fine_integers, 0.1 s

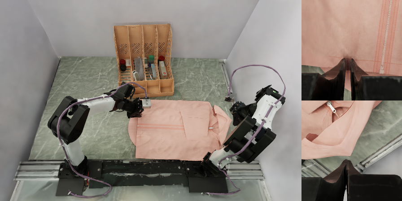R 197 -448 132, 20 31 -93, 72 -69 -7, 0. L 286 21 39, 4 -72 -69, -100 -6 1, 6. Camera -169 -1 947, 52 -3 -86, -1 -100 3
19724,-44821,13243,-26735,-11202,-4588,0,28622,2133,3864,18065,-16902,7662,628

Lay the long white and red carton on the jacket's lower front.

21090,-40855,12274,-26636,-11669,-5664,0,28622,2133,3864,18065,-16902,7662,0
